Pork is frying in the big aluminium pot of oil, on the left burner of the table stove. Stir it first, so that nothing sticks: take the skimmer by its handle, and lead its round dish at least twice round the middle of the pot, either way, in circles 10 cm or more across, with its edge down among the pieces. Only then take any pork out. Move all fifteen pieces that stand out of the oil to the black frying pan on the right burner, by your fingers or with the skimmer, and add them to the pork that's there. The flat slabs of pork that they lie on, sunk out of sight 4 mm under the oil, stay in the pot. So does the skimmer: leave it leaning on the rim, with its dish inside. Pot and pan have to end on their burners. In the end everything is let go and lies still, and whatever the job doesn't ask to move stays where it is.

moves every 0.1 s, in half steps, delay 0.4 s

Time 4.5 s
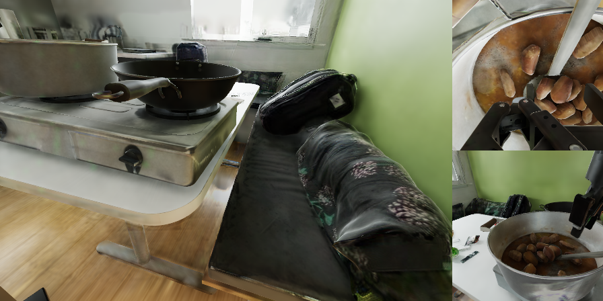C529 R345500398514598517420501560060e348394275

R501494513
R501494513
R501494513
R501496511
R500498506
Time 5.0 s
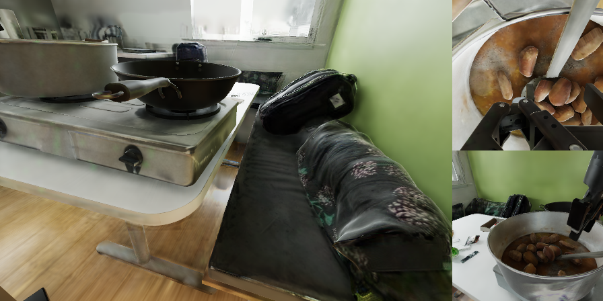C529 R345501399513598517420501560060e349393276

hold
hold
hold
hold
hold
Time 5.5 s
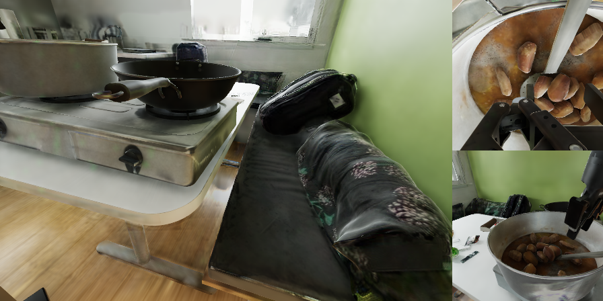C529 R345500400514597518421501561060e349393277

R498512500
R498526500
R496548499
R495566495
R498558493500502500500
R497556489500502500489
R497548489500502500489
R497544487500500500493
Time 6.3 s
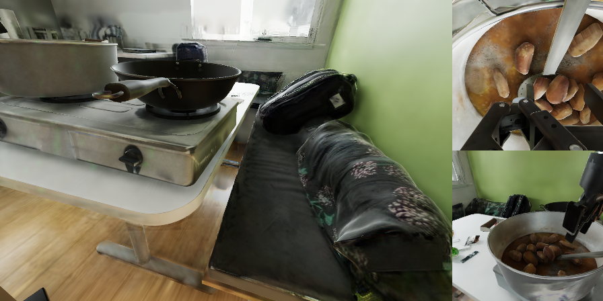C529 R344505401515597518421501561060e350393280

R499532487
R501528488500500500493
R503524488500500498493
R503526486500500498493
R501526486
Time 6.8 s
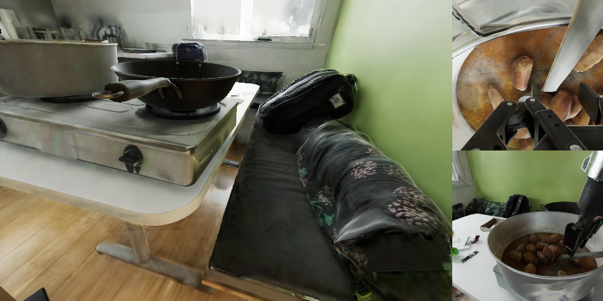C529 R342513400514597518421500561049e352394285

R501526486
R501526486
R503522488
R505516489500502500460
R504510491500502500460
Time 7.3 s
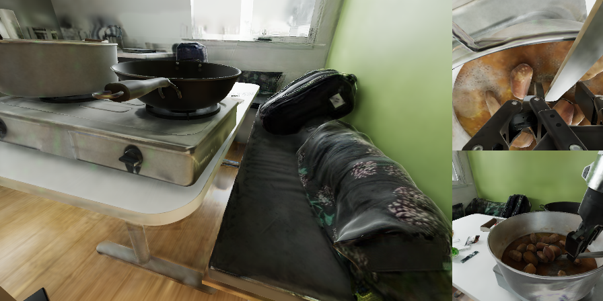C529 R342517400514597518421501561042e353394287

R506508491500500498462
R504506491500500498472
R504506491500500498479
R504506491500500498479
R504506491500500500479
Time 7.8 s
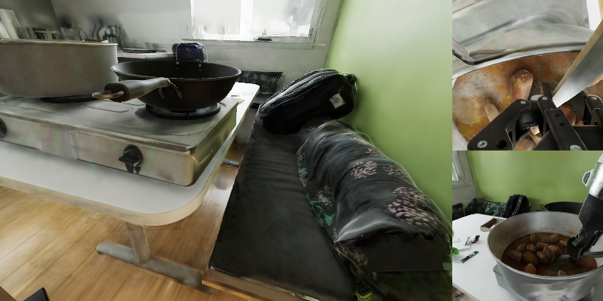C529 R342519399514597518421500561021e354394288

R504506491
R504506491
R504506491
R504506491
R504506491
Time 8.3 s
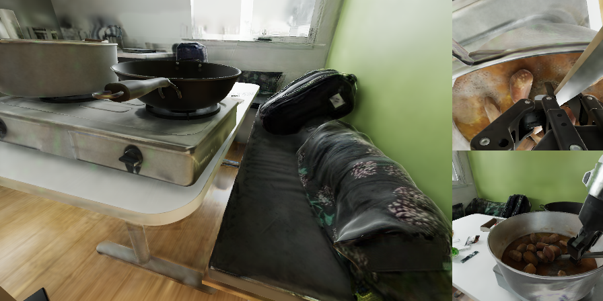C529 R342519399514597518421500561021e354394288

R504506491
R504506491
R504506491
R504506491
R504506491
R504506491
R504506491
R503492495493504504490
R504478499487508509490
R504454507477514519490
R506430516465516526490
R505418528461518533490
R500412541462516538490
R499416545463516542490
R497420545462516546490
R499424545463516548490
R501426546465514549490
